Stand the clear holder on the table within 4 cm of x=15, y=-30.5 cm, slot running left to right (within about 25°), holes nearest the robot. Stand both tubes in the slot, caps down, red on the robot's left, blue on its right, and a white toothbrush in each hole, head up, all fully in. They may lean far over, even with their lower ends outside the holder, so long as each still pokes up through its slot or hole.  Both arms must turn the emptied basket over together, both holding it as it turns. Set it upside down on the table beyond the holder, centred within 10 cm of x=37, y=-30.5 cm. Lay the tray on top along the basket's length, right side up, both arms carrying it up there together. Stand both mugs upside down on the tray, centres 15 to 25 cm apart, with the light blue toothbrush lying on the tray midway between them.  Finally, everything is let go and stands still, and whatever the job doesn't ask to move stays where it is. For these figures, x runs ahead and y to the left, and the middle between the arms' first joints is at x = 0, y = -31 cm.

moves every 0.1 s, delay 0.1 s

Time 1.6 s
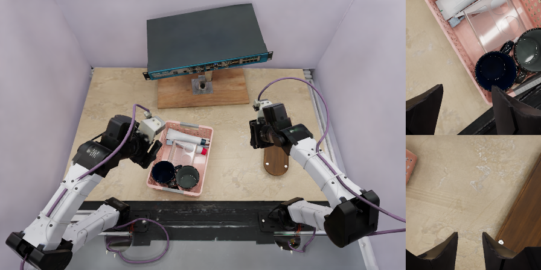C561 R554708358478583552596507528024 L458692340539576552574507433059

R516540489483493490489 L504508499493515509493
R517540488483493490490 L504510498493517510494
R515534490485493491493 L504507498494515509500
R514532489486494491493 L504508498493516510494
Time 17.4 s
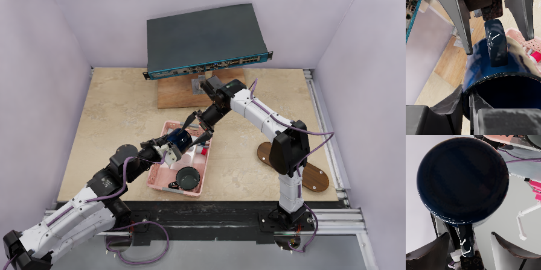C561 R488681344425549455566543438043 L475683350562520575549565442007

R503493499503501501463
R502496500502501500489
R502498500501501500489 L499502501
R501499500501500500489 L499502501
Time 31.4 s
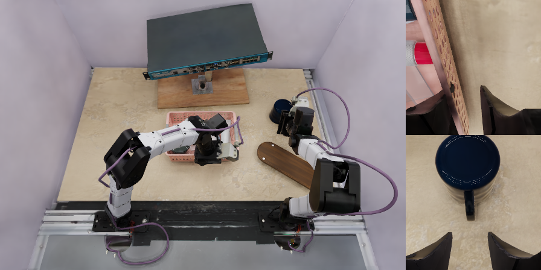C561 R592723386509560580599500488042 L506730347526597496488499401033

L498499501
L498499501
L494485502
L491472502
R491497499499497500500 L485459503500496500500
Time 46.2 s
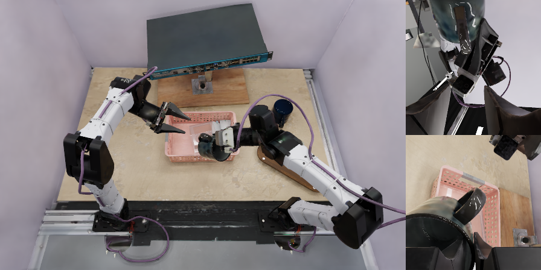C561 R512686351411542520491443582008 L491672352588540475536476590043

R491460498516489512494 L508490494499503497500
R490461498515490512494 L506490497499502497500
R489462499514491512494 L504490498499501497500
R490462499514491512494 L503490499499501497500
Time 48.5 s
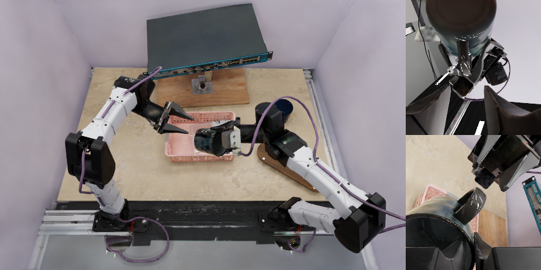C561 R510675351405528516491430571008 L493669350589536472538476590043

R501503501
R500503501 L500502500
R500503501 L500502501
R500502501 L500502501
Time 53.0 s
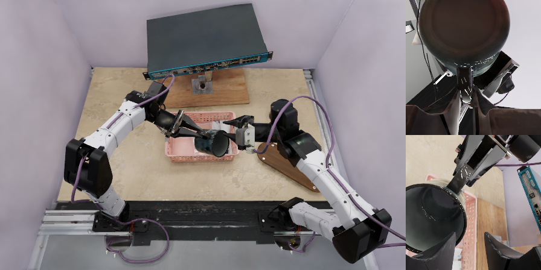C561 R521672351407530520494432573034 L503674346589536471538479590014

R491534509484502479510 L471506507516498506490
R487544512482504476506 L461510510523497510490
R489547514482506475510 L454514511527496513490
R491544515484508475506 L453517509529497515490
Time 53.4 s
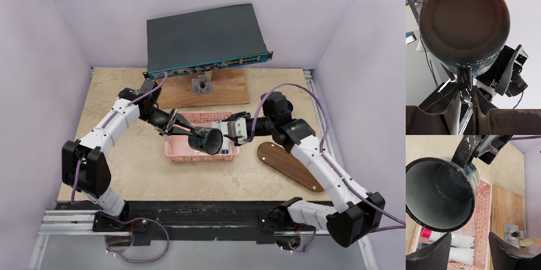C561 R519680355413547516485444582045 L496674348588542477537471588014

R492541516484509475510 L453520508528498517490
R491541516483509474506 L452522509528499518490
R492541515483509474510 L450525510527499519490
R493541514483509474506 L449527511527499520490
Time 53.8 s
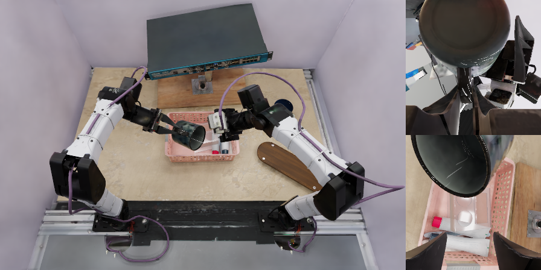C561 R515691361427567513480461590056 L483677350583556494537454581014

R494542512482509474510 L448528510526500521490
R494541511482509474506 L448531510525500522490
R498530504487507480500 L461529506517501518490
R499530502487507480506 L460531506515500519490
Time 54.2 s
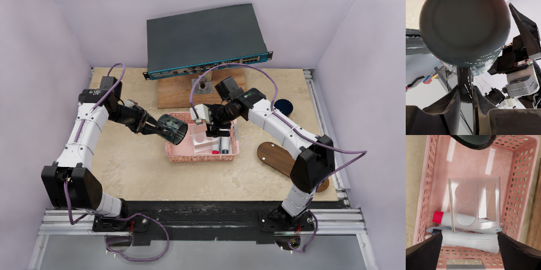C561 R511701369444583506481479596066 L470679353574566511542441569014

R499529500486506480505 L458531509517500519490
R496521502488505484500 L463528509514500517490
R497524500488504484500 L458528512517499519490
R502523493488504484500 L456529514518500521490
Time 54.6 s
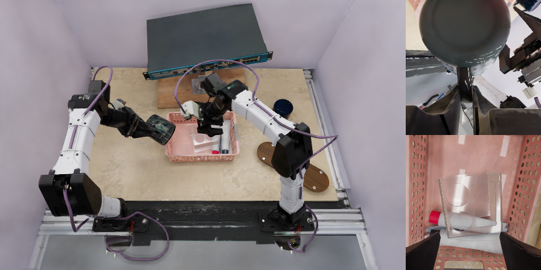C561 R508708373456590501484491598071 L461684354566573521548439563014

R502515493491502488500 L461528513515500518490
R502511491494501491500 L455529515516499521490
R505508488495500493500 L454530517517499522490
R503505490496500494500 L459528515515499520490
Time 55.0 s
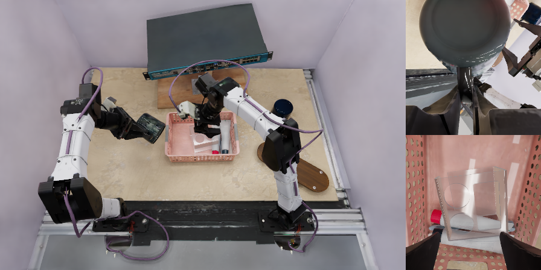C561 R508712373464593497487499599071 L452688356557576531555437555014

R501505491497499495500 L454528516515498522490
R500504492497499496500 L451528518516498524490
R500505493498499497500 L455526517514498522490
R501504495498499498500 L451528518515498525490
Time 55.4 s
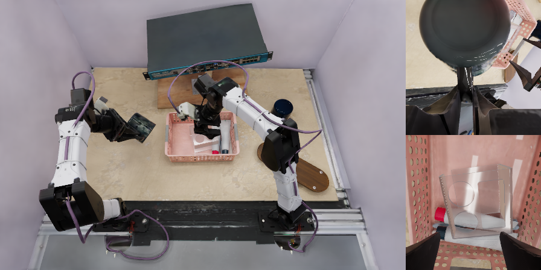C561 R509712372466594495487501599071 L443693357546579540562439549014

R501502498 L448528519516498526490
L452525518514498524490
L447525519514496526490
L445525522515496528490
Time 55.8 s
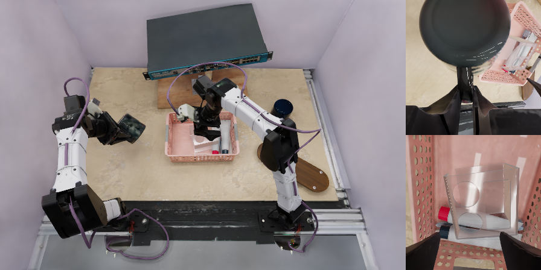C561 R509713371468594493486502599071 L433699359534580549570444544014

L450523520513496526490
L445524520513495528490
L442522522514495530490
L446519521513495527490
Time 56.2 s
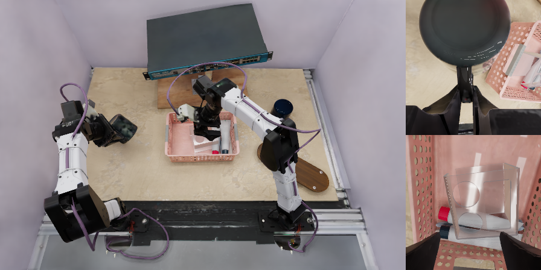C561 R509713371468594493486502599071 L425705361521580555577451541014

L442519522513494529490
L439519523513494531490
L444516522512494529490
L440516521512492531490
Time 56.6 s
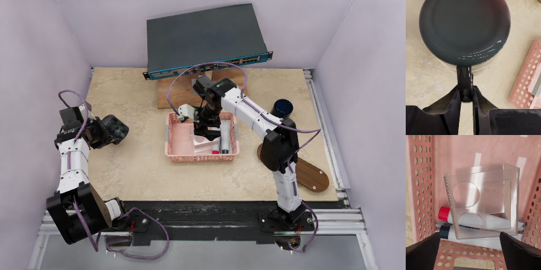C561 R509713371468594493486502599071 L416712363508579561583461539014

L438514522513492532490
L441512521512492530490
L441511520511491529490
L444507520511491528490
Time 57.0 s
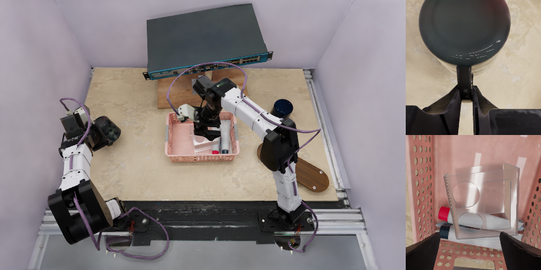C561 R509713371468594493486502599071 L407719364494575566588473539014

L446506519511491527490
L449505516509491525490
L453501515509491522490
L456498514509491521490
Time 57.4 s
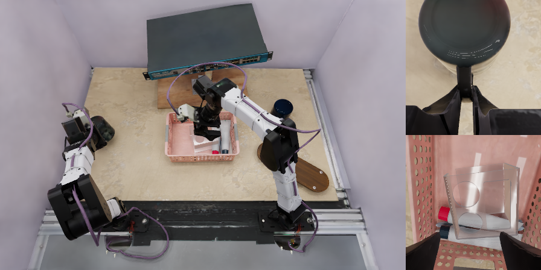C561 R509713371468594493486502599071 L400723367484571569591483539014

L459497512508491519490
L461497511507491518490
L462497510507491518490
L462498509507491518490
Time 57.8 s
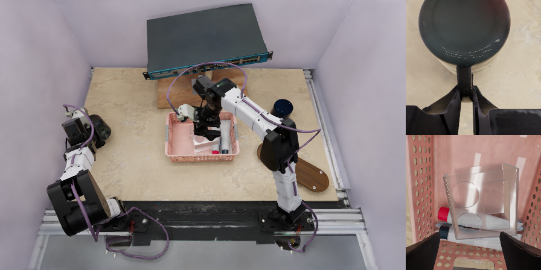C561 R509713371468594494486502599071 L397724369479568570591488539014

L463498507507491517490
L465496506506491515490
L468493506506491514490
L470491506506491513490
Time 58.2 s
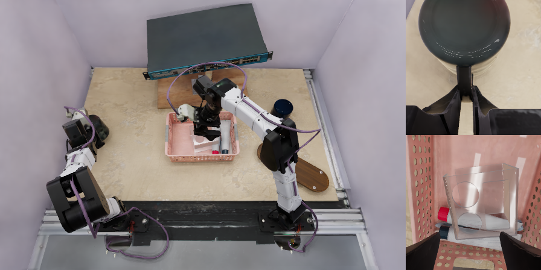C561 R509713371468594494486502599071 L395726369476566571592492539014

L471492505506491513490
L472492505505491512490
L473493504505491512490
L475492504505492511490
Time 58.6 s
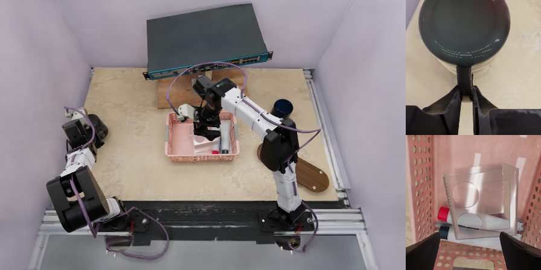C561 R509713371468594494486502599071 L393726370474565572591493540014

L478491505505493510490
L482488507506495508490
L487487509506496506490
L491489508505498504490
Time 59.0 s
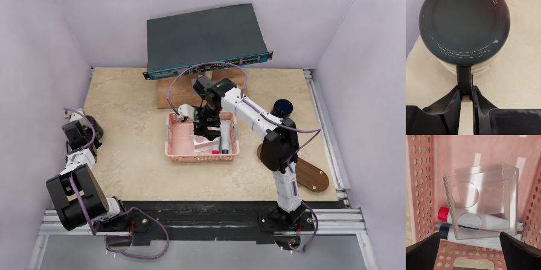C561 R509713371468594494486502599071 L389727369466563570590499544014

L496492506504499503490
L499495504
L501498502
L502500501
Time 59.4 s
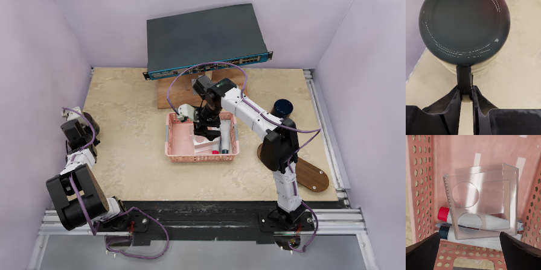C561 R509713371468594494486502599071 L387724371462558572589500546014

L502501500
L503501500
L503501500
L502501500
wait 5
R496512498500496500500 L501507499
R491524495500492500500 L501513499
R490534494500491500500 L500519499
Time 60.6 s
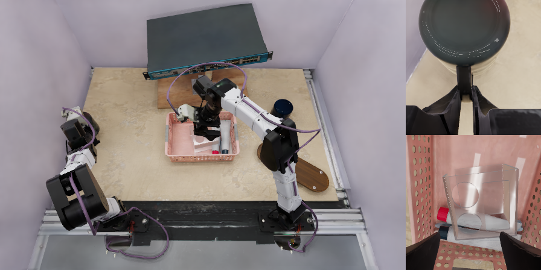C561 R509714371468594493485502599071 L387724371462558572589500546014

R488538494500491500500 L500521500
R489537498501493501500 L499517502
R491536501501496501500 L498513504503500501490
R493525502 L497507504503500501490
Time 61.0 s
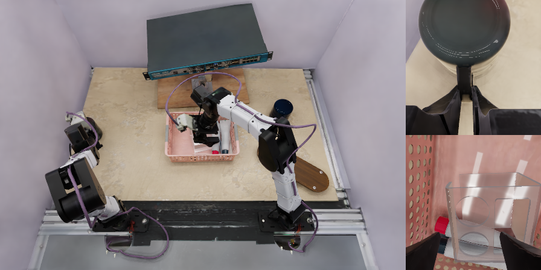C561 R508724369470595490478503598071 L387731370463560571589500546014

R494515502 L498505502
R494507502 L501503500
R496504500 L502503499
R497505498 L502503499
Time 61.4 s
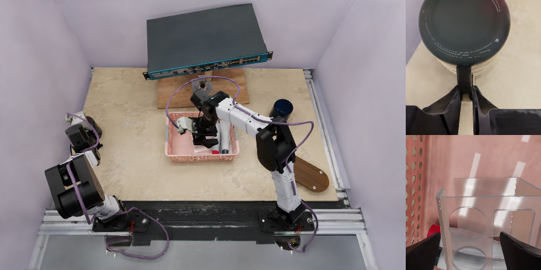C561 R507728370469595492478501597071 L387732371462558572589500546014

R498505497 L501503499
R498505497499499500464 L501503499500500500529
R499504497498499500464 L501503499499500500529
R499503498499499500474 L502503499499500499527
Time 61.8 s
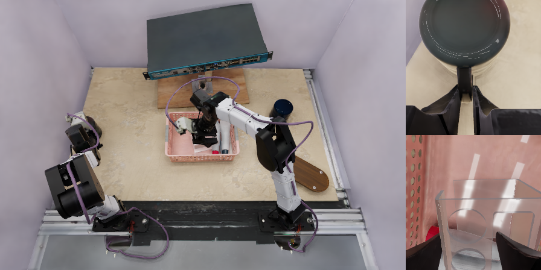C561 R506728370468594491477501597056 L386731372462556573589500546027

R499503499499500500486 L503509494496500498500
R499502499499500500486 L504511492495500497500
R499502499499500500486 L504511492495500497500
R500502499 L504511493495500497500
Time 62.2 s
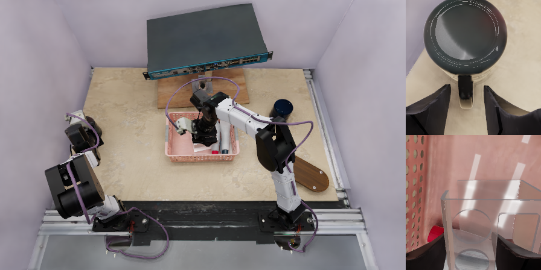C561 R506728369468594491477502597051 L386730372461555574589500546042

R499502499 L504510494495500498500
R499502499 L503507495497500498500
R500502500 L504498491
R500502500 L506488487
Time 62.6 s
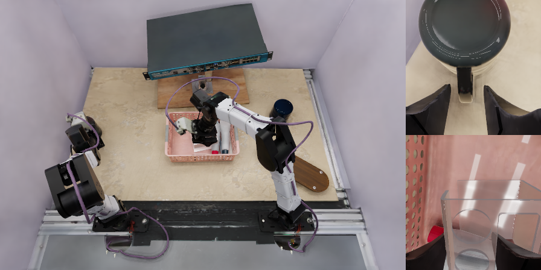C561 R506728369468594491477502597051 L387733371462559572589500546042

R498502506 L510478482
R496502513500502500490 L511469480
R494502519500503500490 L511471480
R495502525501504500490 L511480479
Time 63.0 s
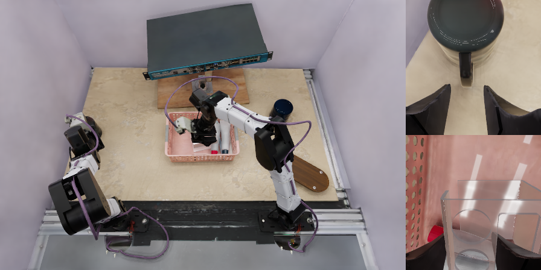C561 R505728370468594489477503597051 L389726366462557573589500546042

R497501529502505499490 L509493484497500498500
R499501531503506499490 L506501489497500498500
R503501526504506498490 L503504494
R507501522504505498490 L501501498
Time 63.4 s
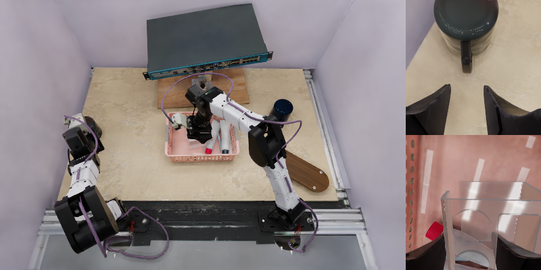C561 R501729373466593487477506597050 L392723362462558572589500546042

R510501519505505497490
R510501519505504497490 L500498500
R510501519505504497490 L500497500
R510501518505504497490 L500498500
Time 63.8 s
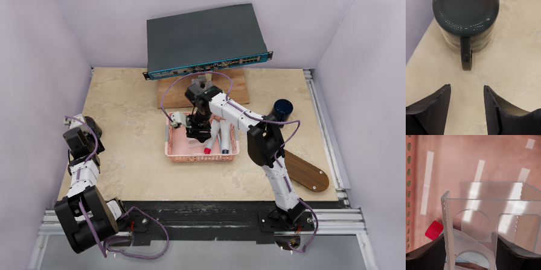C561 R500729374466593486478506597050 L392723362463559571589500546042

R503501514505507497490 L500497501
R495501508505509497490 L499498501
R490501506505511497490 L499498501
R486501503505511497490 L499498501
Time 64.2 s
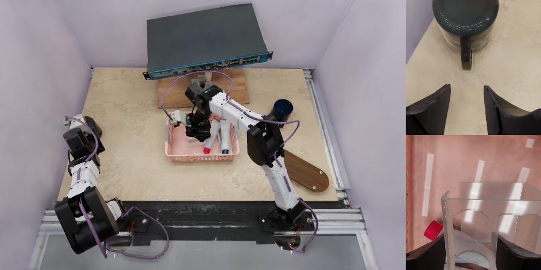C561 R500729375465593488482506598050 L392723362463559572589500546042

R485501502505511497490 L499498501
R485501501504508498490 L499498501
R483501499504506499490
R483501499504505499490
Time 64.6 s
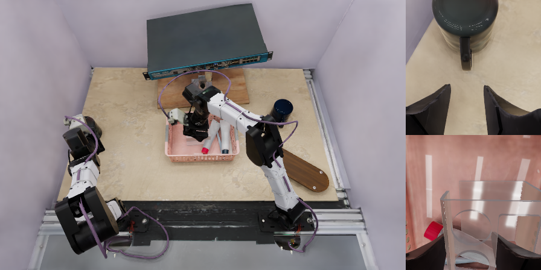C561 R498729376467594492491505599050 L392723362463559572589500546042

R483501497503505499490
R481501496503505500490
R482501495503504500490
R485501495502503500490
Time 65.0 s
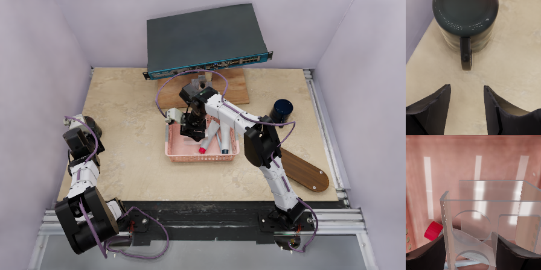C561 R496729376468595495496504600050 L392723362463559572589500546042

R487501496
R489501496
R490501496
R491501495
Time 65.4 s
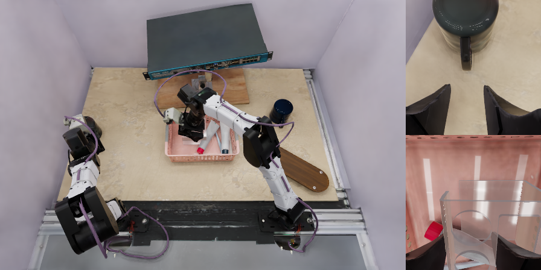C561 R495729376468595496498503600050 L392723362463559572589500546042

R491501495
R491501495
R491501495
R492501496
R494501496
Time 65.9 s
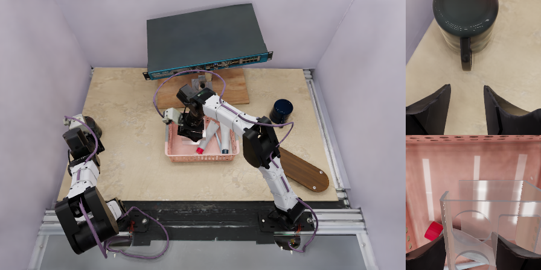C561 R494729375468595497499502600050 L392723362463559572589500546042

R496502497
R498502497
R498502497
R498502497
R498502497
R499501497
R499502497
R499502497
R499502497
R499501497
R500502498
R500502498
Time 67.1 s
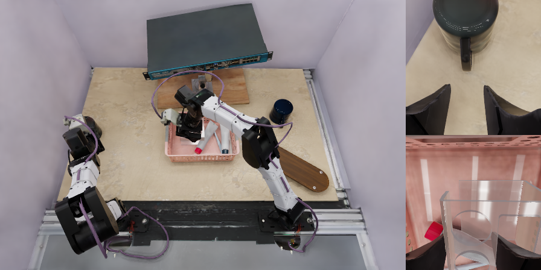C561 R493729375468595498499501600050 L392723362463559572589500546042

R500502498
R500502498499499500523
R500502498499499500523
R500501498499499500520
R503491499
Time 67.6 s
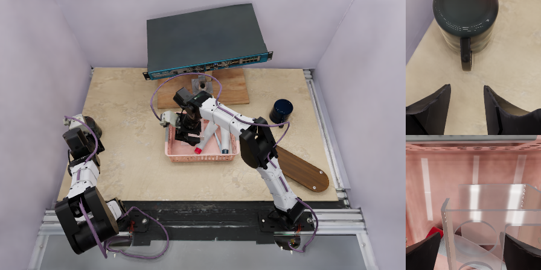C561 R492732374469595497498503600071 L392723362463559572589500546042

R504483503502501502500
R504483504502501502500
R503483503502501502500
R502483502
R502484501
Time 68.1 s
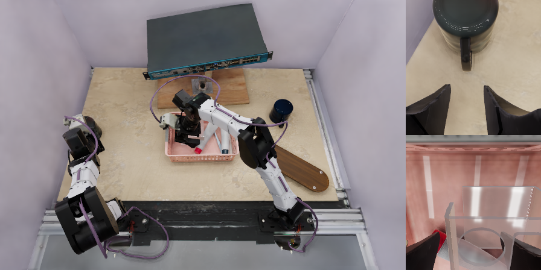C561 R492733374469595496497503600072 L392723362463559572589500546042

R503480501
R505478501
R507469501
R506458503
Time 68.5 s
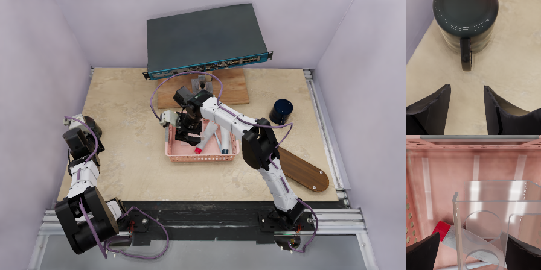C561 R493727373469595497497502600072 L392723362463559572589500546042

R506456503
R506464501
R501488488503500497500
R493505477507500495500
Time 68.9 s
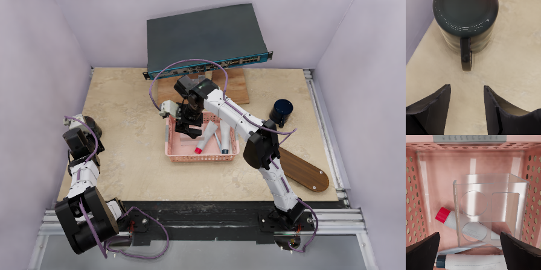C561 R493713375466594500498499600072 L392723362463559572589500546042

R487517470511500493500
R477516472516501495500
R476510488515502498460
R484506504512504500460
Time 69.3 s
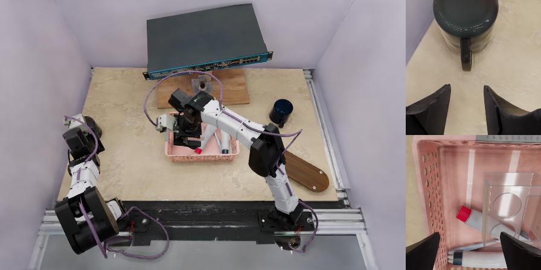C561 R492716362473596503493495600067 L392723362463558572589500546042

R491503515509505501460
R497504516506505500466
R499504512505504500471
R500505511504504499488
